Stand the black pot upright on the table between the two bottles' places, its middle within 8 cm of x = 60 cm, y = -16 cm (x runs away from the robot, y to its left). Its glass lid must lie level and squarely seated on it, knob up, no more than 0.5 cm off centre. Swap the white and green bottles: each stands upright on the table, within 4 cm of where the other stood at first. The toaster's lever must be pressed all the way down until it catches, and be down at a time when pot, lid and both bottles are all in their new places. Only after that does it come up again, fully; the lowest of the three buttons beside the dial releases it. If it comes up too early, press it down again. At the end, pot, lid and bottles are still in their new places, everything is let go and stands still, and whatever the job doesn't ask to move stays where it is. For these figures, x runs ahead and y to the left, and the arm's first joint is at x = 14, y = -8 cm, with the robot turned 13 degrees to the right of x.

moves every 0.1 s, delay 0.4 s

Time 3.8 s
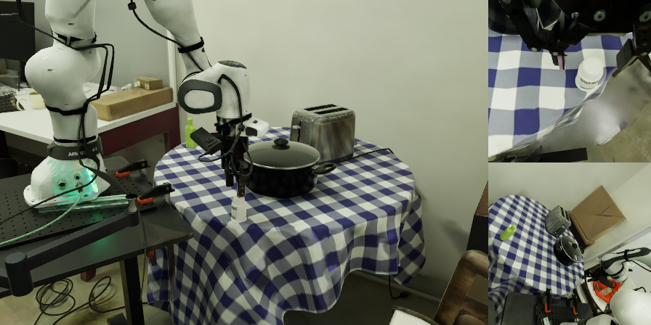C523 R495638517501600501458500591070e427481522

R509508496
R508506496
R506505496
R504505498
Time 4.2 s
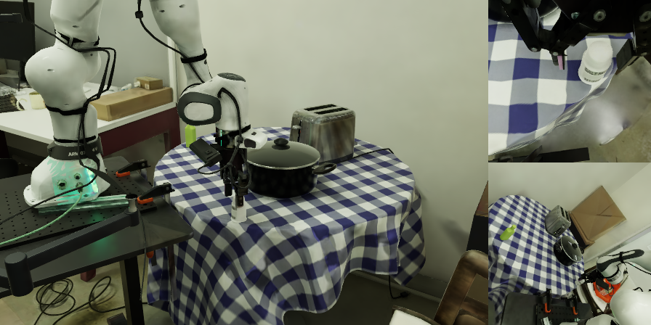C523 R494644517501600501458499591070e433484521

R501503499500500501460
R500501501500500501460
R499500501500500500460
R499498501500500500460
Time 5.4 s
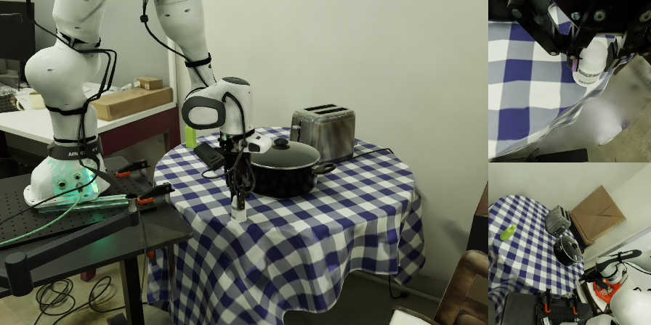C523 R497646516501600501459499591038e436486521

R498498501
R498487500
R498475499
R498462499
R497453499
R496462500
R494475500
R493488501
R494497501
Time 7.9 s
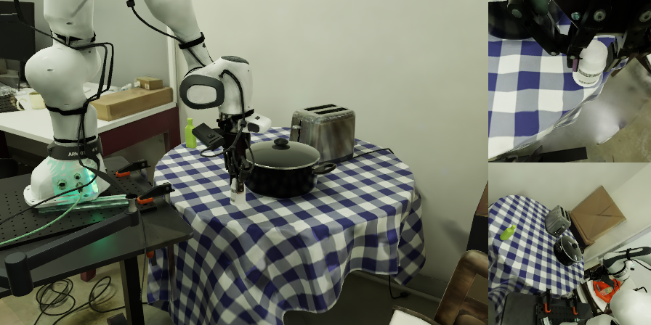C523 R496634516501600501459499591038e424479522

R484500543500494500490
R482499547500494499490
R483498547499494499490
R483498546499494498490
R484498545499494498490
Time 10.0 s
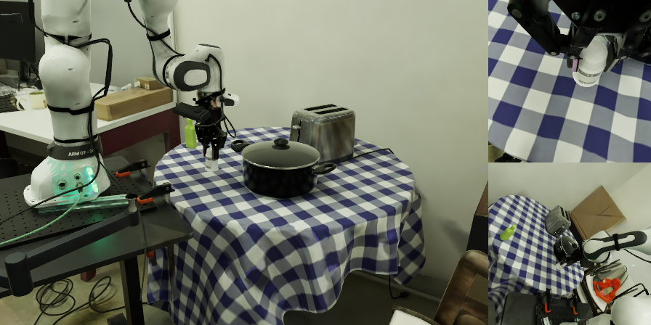C523 R474633576498600501430498571038e417477539

R489510551500495500490
R489512552500494500490
R489513551499494500490
R488514551499494500490
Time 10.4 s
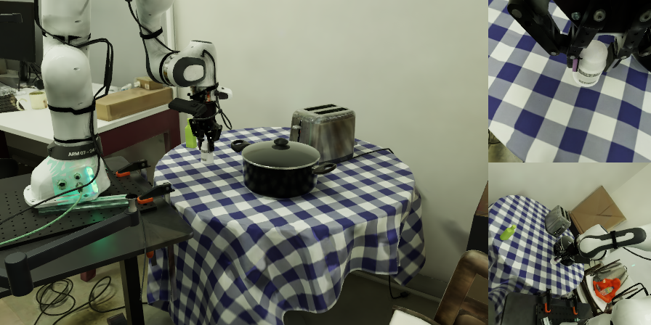C523 R470632589500600501425499566038e416477542

R488514551499494501490
R488515552499494501490
R488515552499494501490
R488516552499494500490
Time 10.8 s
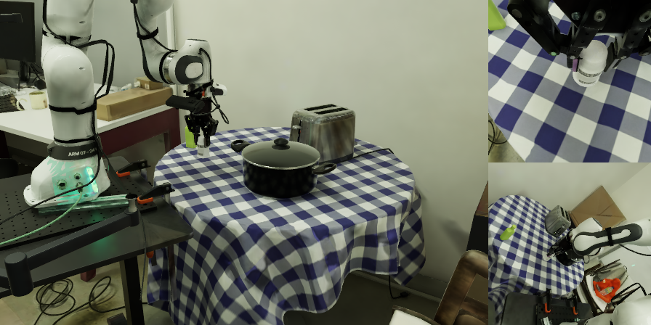C523 R466632603501600502420499560038e418479547

R488517552499494500490
R487518551499494500490
R488519549499494500490
R490520544499494500490
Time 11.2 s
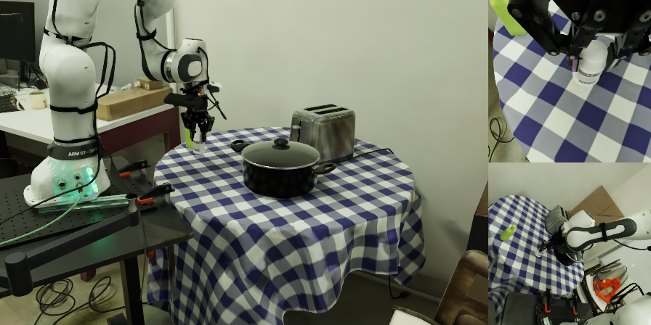C523 R461633616500600502416499554038e420481552

R492520538499495500490
R495522531499497500490
R497523525
R498523520
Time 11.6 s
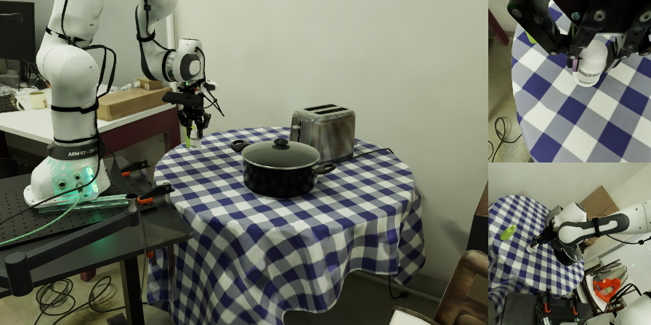C523 R456635629500600502412499547038e422485558

R499522517
R499520514
R500518512
R501518509
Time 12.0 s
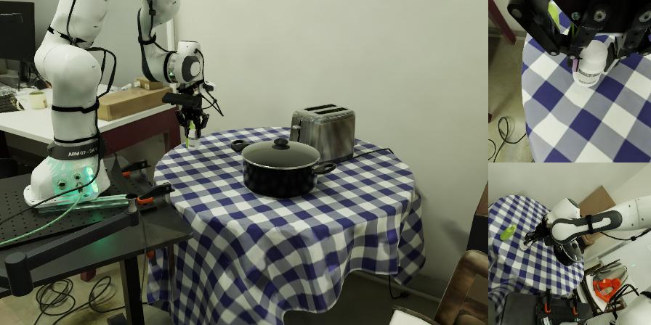C523 R454638637499600502410498543038e424488563

R502519507
R503521506
R502519506
R502516507
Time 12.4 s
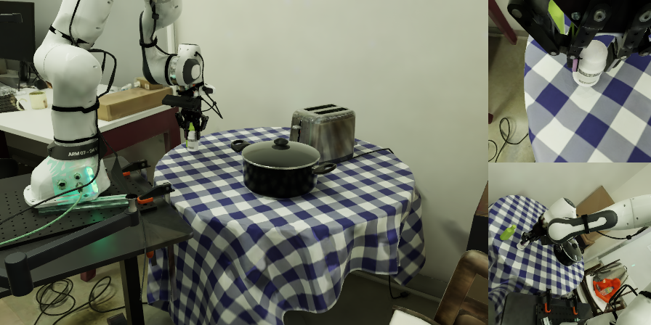C523 R453640640498600502410497543038e426490565

R502514507
R502512507
R502512507
R502512507
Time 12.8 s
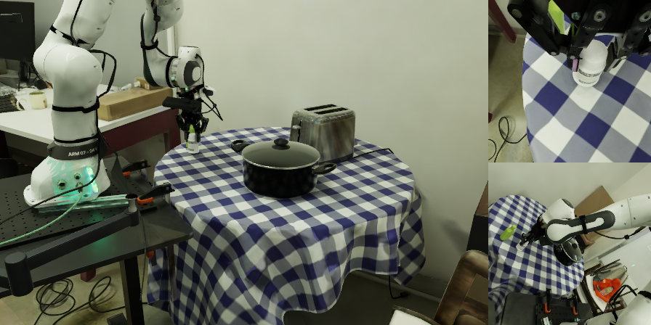C523 R453643639498600501410498543038e426492566

R501511506500500498524
R500508505501500499524
R500505504501500500524
R501501502501500500517
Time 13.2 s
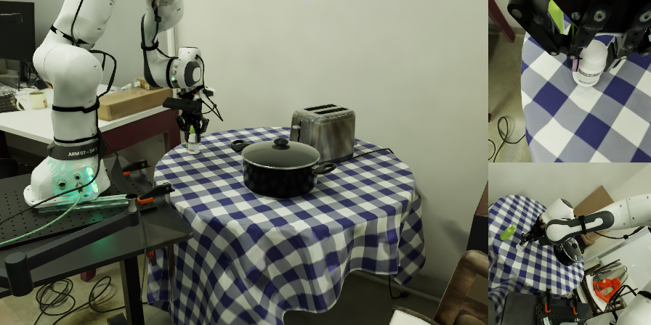C523 R454643640499600500410499543038e427492567

R502499500501500500507
R501498499
R500498499
R499498498
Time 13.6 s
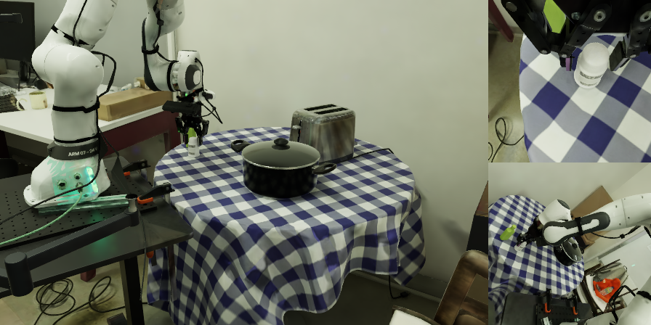C523 R453646641499600500410499543054e427494569

R499498498
R499498498
R499498498
R499498498
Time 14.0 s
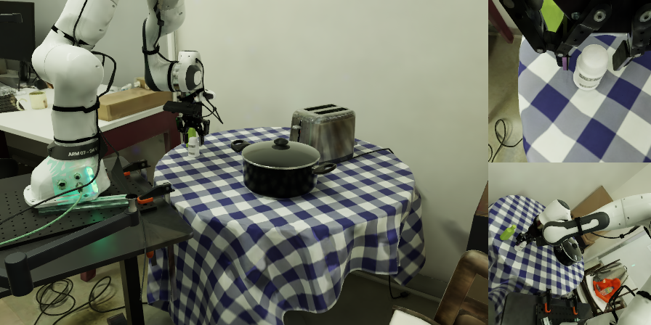C523 R454646642500600501410499544061e428495569

R499498498
R499498498
R499498498
R498498498
R498498498
R498498498
R499498499
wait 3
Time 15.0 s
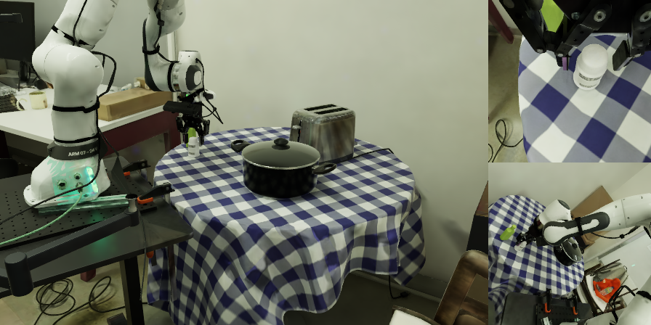C523 R454646642499600501410499544061e428495569

hold
hold
hold
R500488500
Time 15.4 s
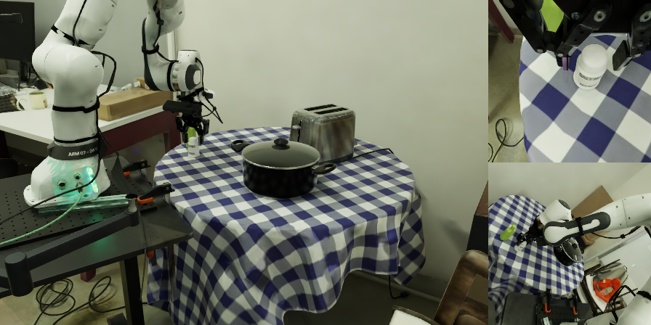C523 R454646641500600501410499543061e427494568

R500476501
R499456504499502500500
R497441505498504500500
R494437511498506500500
R491438516498508501500
R489451522498509501500
R488463527498509502500
R489476531498510502500
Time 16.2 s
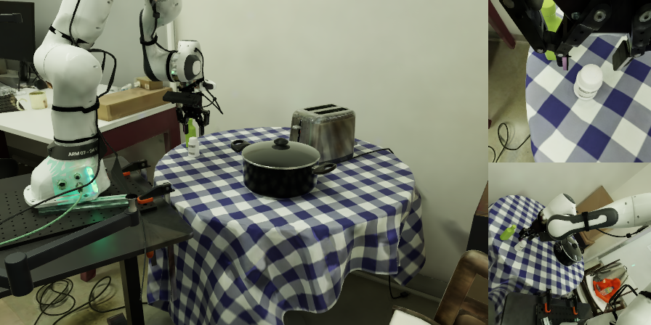C523 R454637644500600503410499544061e425490565

R490486532498509502500
R491492530497509502500
R492497525497507503500
R494502523498507503500
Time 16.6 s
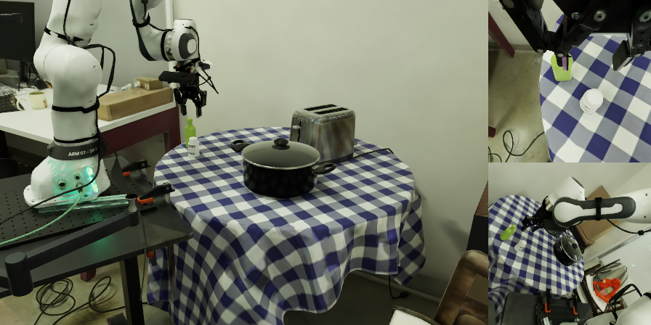C523 R452620650502600503413500550061e417483560

R495505522498506503500
R495506520498506503500
R495506520497505503500
R496505519497505503500
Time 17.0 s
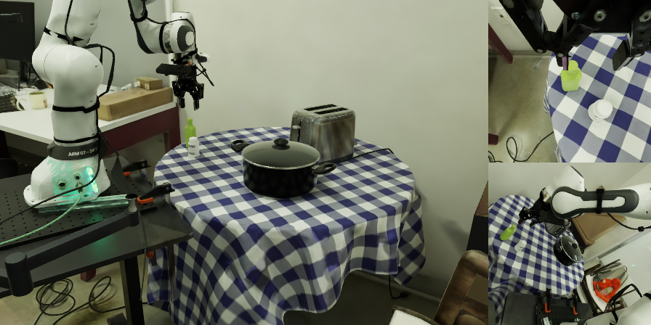C523 R450615656502600503416500554061e416483561

R496505519497505502500
R497505518498505502500
R497505515498504502500
R499506511497503502500
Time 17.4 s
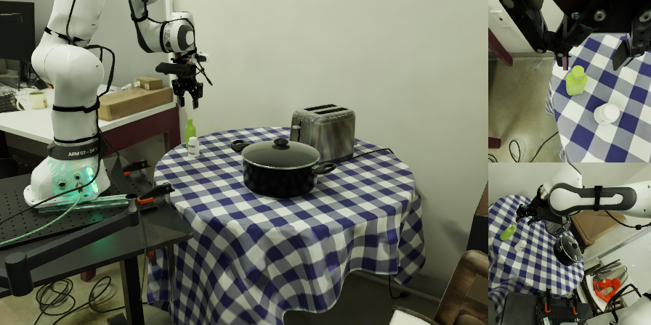C523 R449615659502600503417500556061e416484563

R499506509497503502500
R499506508497503502500
R499506508498503502500
R499505508498503502500
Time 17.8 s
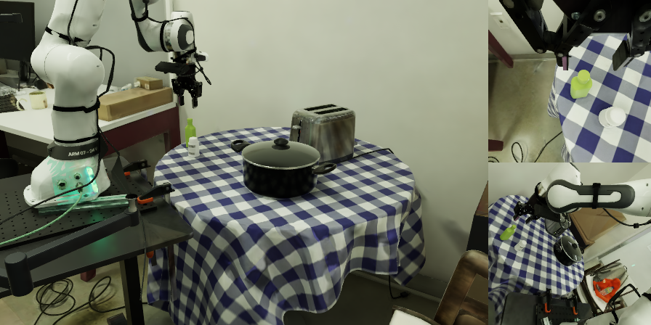C523 R448615662501600503418499557061e417485565

R499505508498503501500
R499503507
R500502505
hold
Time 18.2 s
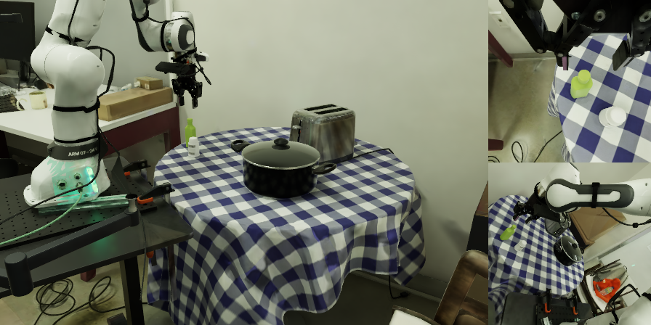C523 R448615662501600503418499558061e417486565

hold
R500498498
R500498498
R499498498
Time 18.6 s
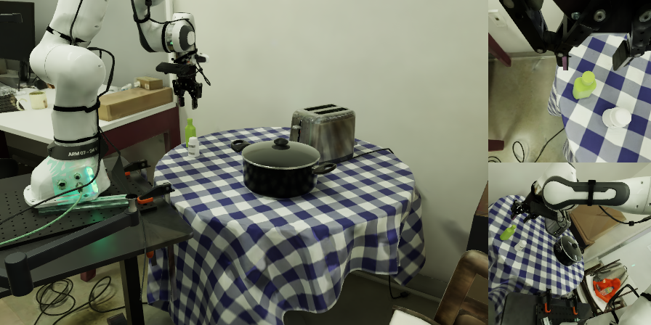C523 R448617664500600501420500560061e418488568

R499498498
R499498498
R499498498
R499498498
R499498498
R499510497
R499523496
R499533495
R501542497
R502539501
R503533503
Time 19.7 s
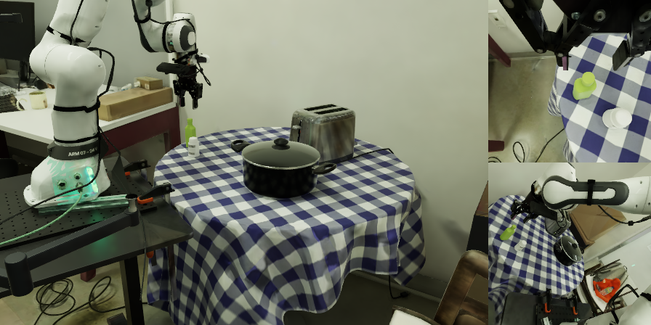C523 R448617664500600500420500560061e418488568

R503522505
R503514506503499498500
R503508506503499498500
R504506506502499498500
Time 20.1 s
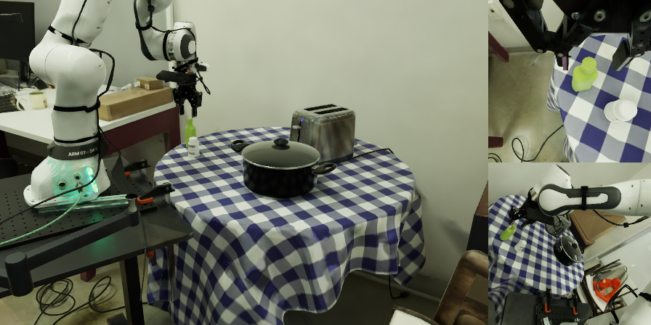C523 R447625662498600499420499560061e420491570

R504507505502499498500
R504507505
R503507504502499498460
R501506503501500499460
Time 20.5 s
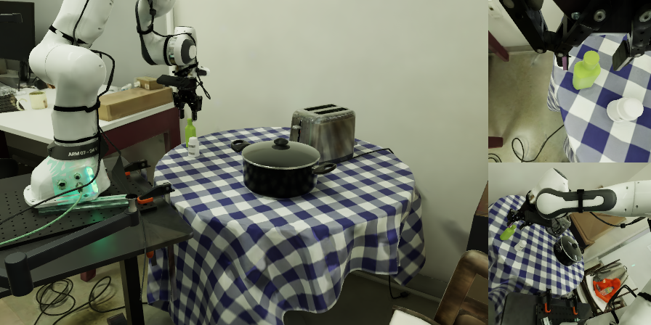C523 R447628662498600499420499560061e421492572

R500504501501500500460
R500501501500500500460
R501499500500500500462
R501498500500500500472
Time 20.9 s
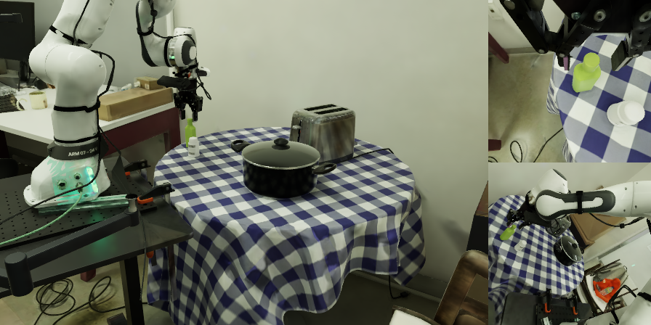C523 R448629663500600501420499560054e422493572

R501498500500500500481
R501498500500500500481
R501498500500500500481
hold
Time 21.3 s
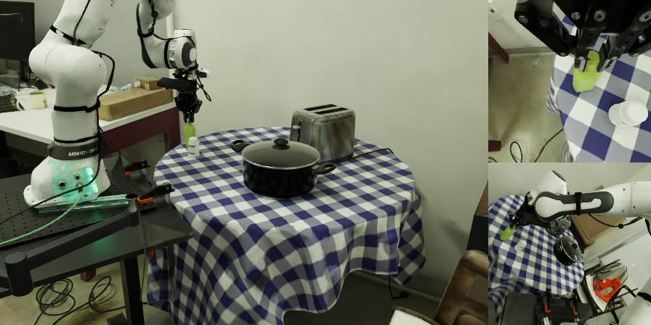C523 R448630663500600501420499560020e422493572

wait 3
R500487499
R500475499
R499463498
R497454496
R495464494
R494476493
R494489492498499503490
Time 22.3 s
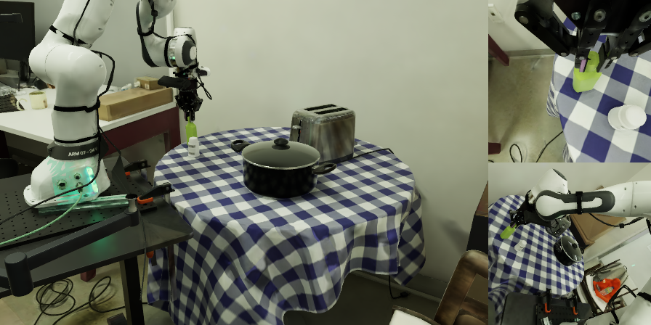C523 R449629664500600502420499560019e422493572

R493498492498499503490
R494501492498499503490
R493501492498499503490
R494500493498499503490
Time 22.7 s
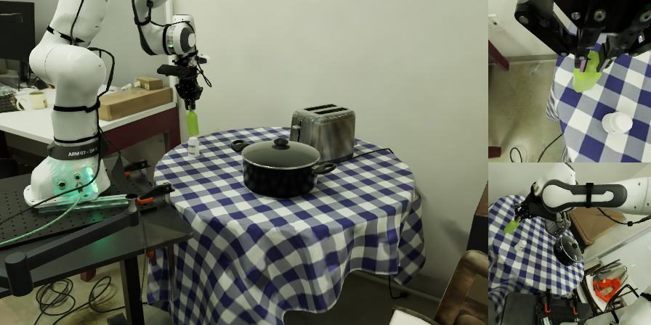C523 R450618665503600503420500560019e418488568

R496500495
R498499497
R499499499
hold
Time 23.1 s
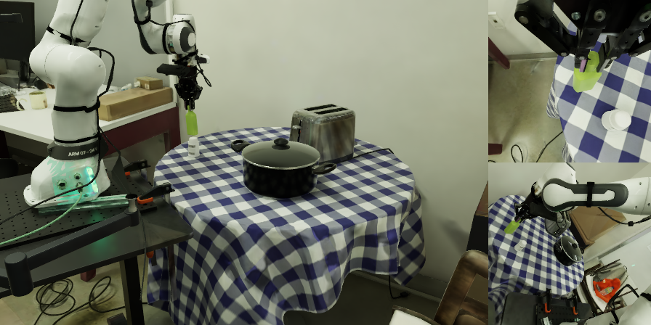C523 R449617664501600502420500560019e418488568

hold
hold
hold
hold
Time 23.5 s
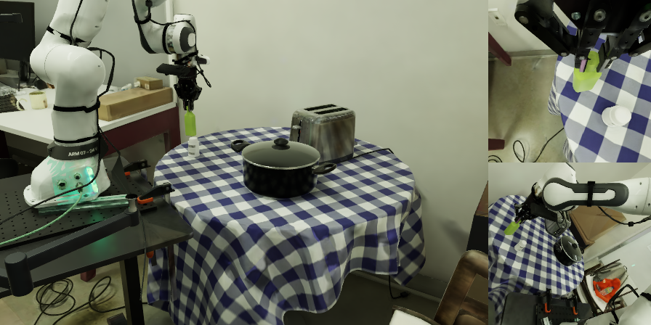C523 R448618663499600501420499560019e418488567

R501485496500501500490
R502471492500503500490
R506460476500504499490
R509454461501505499490
R510464450501505499490
R510476444500505499490
R509486445500505499490
R508494448500504499490
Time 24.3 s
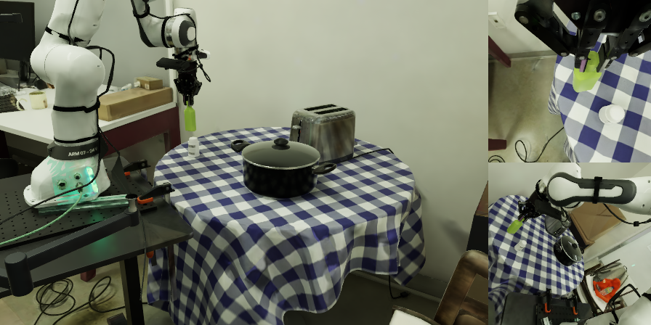C523 R448612662499600501421499562019e417486565

R508497450501504499490
R510498454502503498490
R512498455502503498490
R513498455503503497490
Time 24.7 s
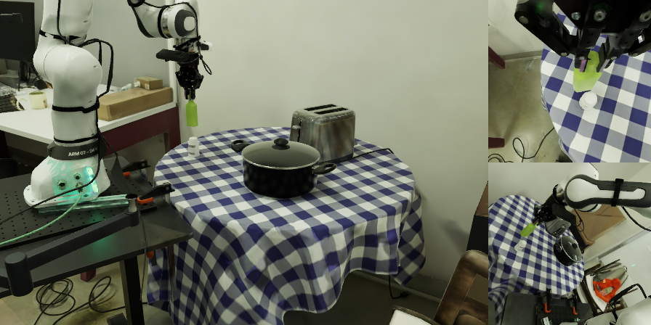C523 R452603646499600500425499566019e408477553

R513498457503503497490
R514498457503503497490
R514497457503503497490
R514497458503503497490
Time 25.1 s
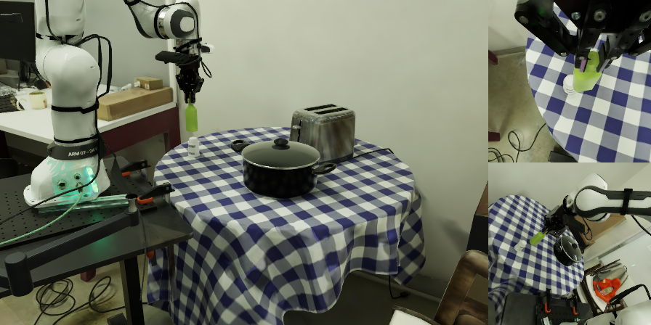C523 R454603630498600498428499569019e402474545

R515496458504503497490
R515496458504504497490
R516496458503504497490
R517496458503503497490
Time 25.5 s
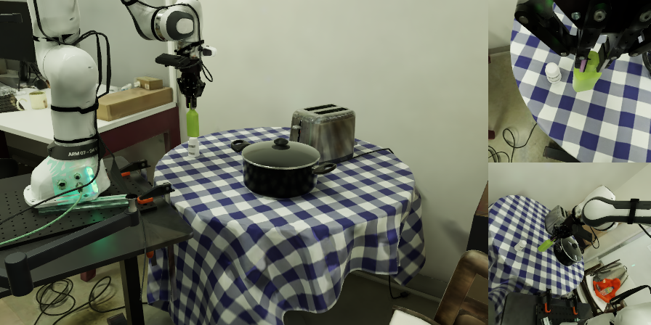C523 R456603616497600498430500572019e396472539

R518496458503503497490
R518496460503503496490
R521497460503503496490
R522497460503503496490
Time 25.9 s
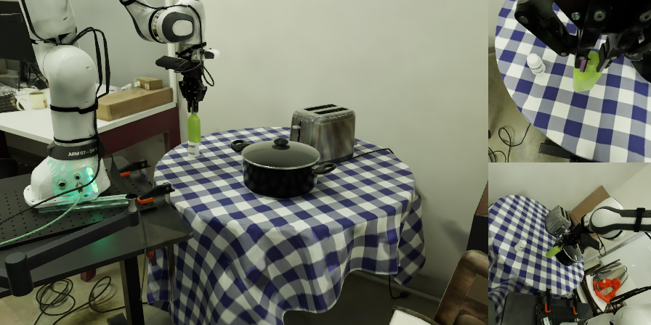C523 R459603602497600498433499575019e391471534

R524497461503503496490
R526498461502502496490
R529500461502502496490
R530501462501502496490
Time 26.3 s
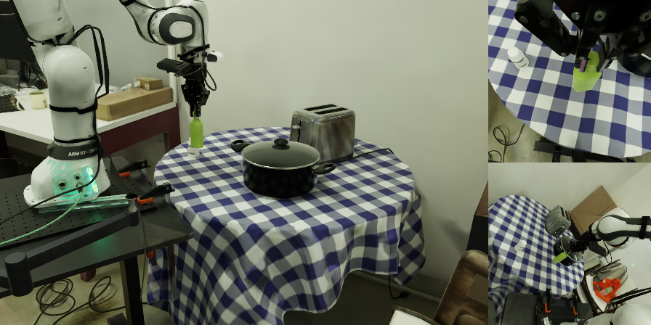C523 R462603589497600499436499577019e387471530

R531504461501502496490
R532507460500502496490
R532509460500502496490
R533513460499502496490
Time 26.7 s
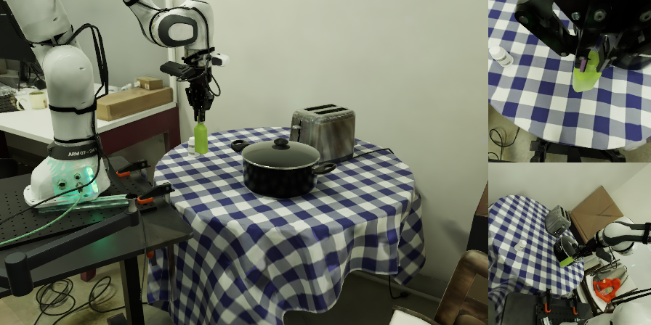C523 R468603575497600501439497580019e384471527

R534517460499502497490
R534519461499502497490
R535521461499502497490
R536522460499502497490
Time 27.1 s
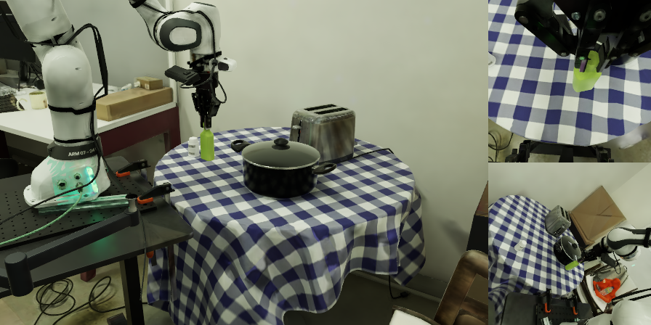C523 R473604564497600502442497582019e385471526

R536522461498502498490
R537522460498502498490
R540522459498502498490
R541522459498502498490
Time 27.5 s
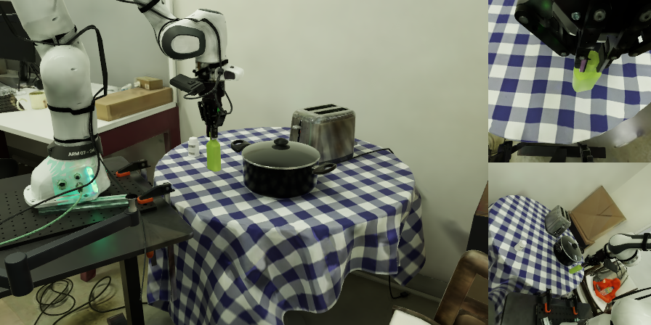C523 R479609551498600503446497584019e390471526

R541523458498502498490
R541525458498502498490
R540526459498502498490
R537531463498502498490
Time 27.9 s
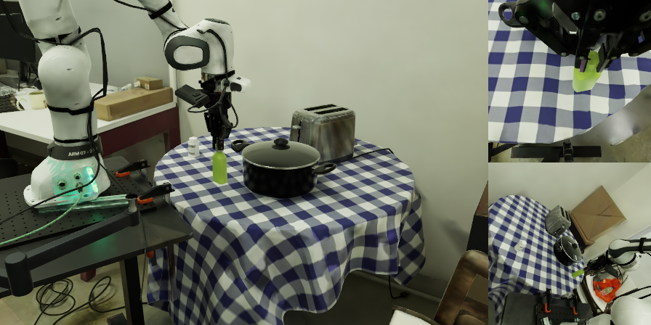C523 R483613541498600503449496586019e396471526

R535534468498501498490
R530530477
R525526485
R522523491
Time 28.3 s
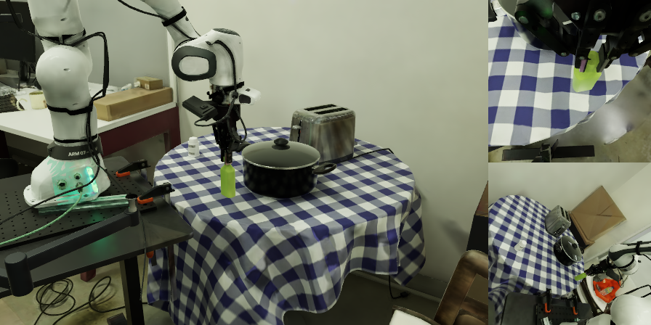C523 R489618529498600503451497587019e405472526

R520516494
R519511495
R518507496
R518505497499500497490
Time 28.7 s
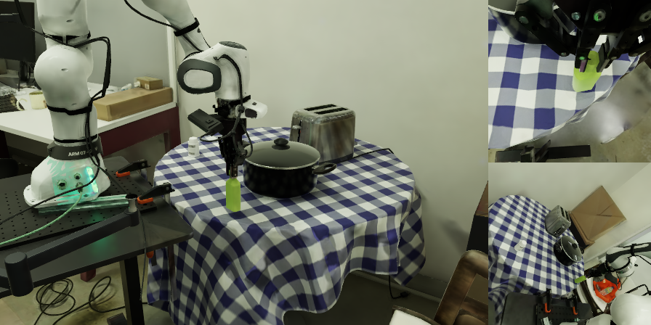C523 R493626522498600502453497588019e415475526

R517505497499500497490
R514505497
R510505498
R505504498
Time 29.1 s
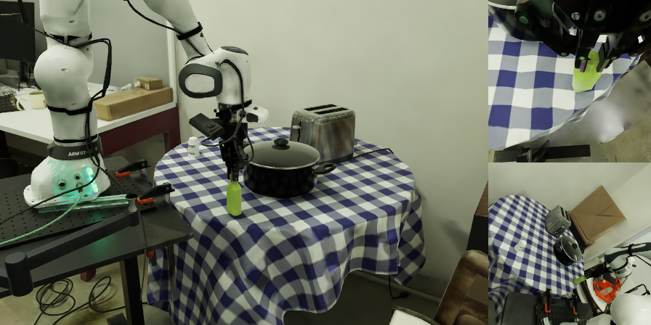C523 R494628522498600502453497588019e419476526

R502502499500500500524
R500500500500500500524
R499498500500500500524
R499497500500500500515
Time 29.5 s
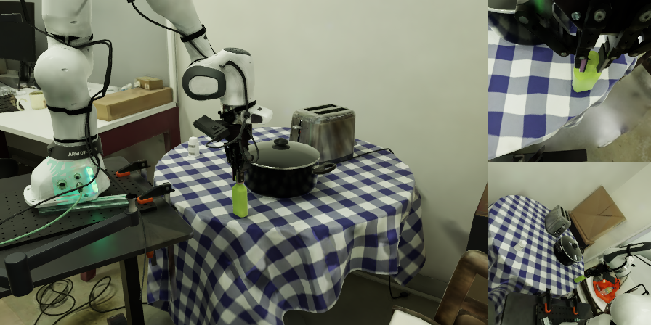C523 R498629521500600501453499588019e421477527

R498498500500500500505
R498498500
R498498500
R498498500
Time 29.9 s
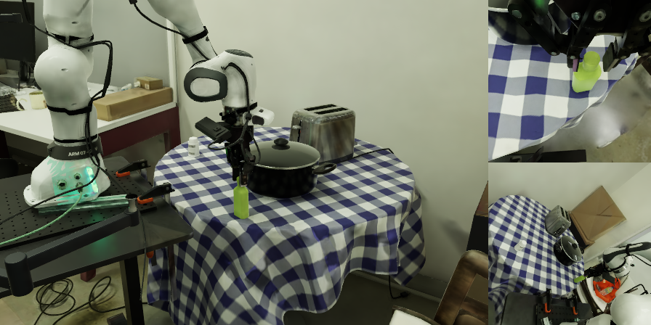C523 R498630521500600501453499588040e423478527

R498498500
R498498500
R498498500
R498498501
R498490501500500500536
R498482501500500500536
R497475500500500500533
R495469500500500501524
R493476499500500502514
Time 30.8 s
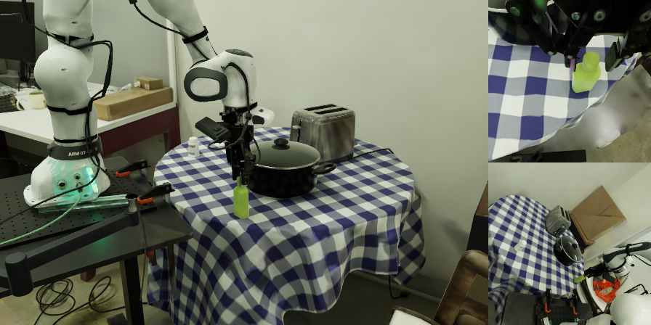C523 R498630521500600501453499588044e422478527

R492485499499501502505
R492493498
R492499498
R493502499
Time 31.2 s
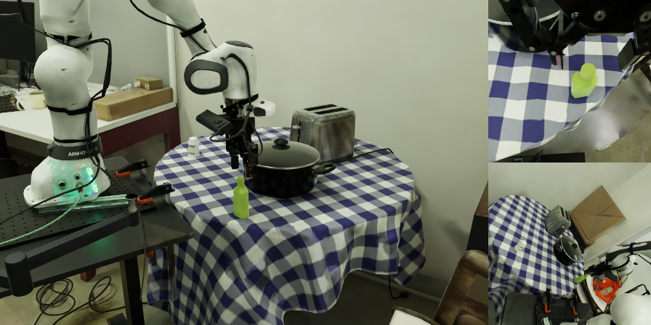C523 R500625521502600502452499588074e418476526

R493502499
R495501499
R497500500
hold
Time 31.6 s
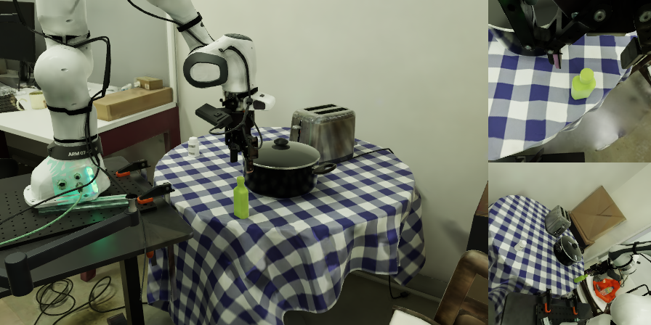C523 R499621521502600502452499588079e414475526

hold
R500499501
R501499501
hold
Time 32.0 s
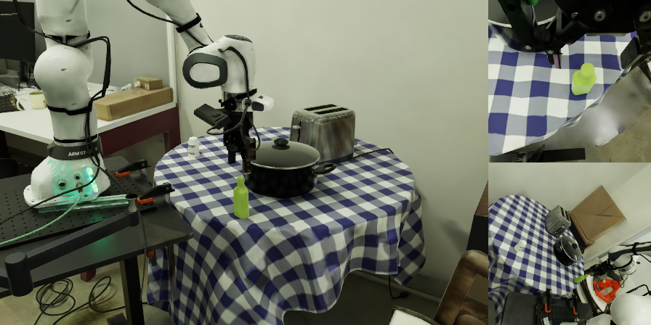C523 R498622520500600501453499588079e414475526

hold
hold
R506498505e502501501
R522492520500498500500e509503506
